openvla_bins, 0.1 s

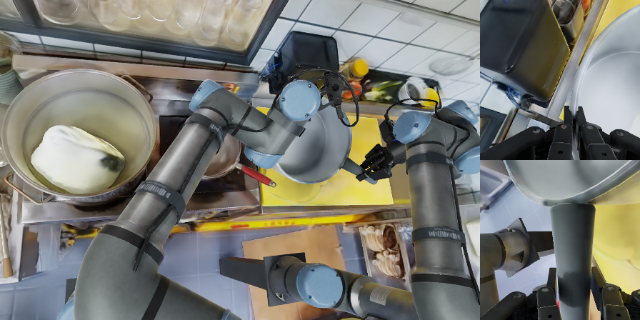R 375 42 929, -62 52 58, 19 -62 76, 34. L 170 -175 853, 19 -20 96, 31 94 14, 5. Camera 1036, 31 -27 -91

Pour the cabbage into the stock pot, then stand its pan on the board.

132 129 130 126 128 126 0 131 130 131 126 128 126 1
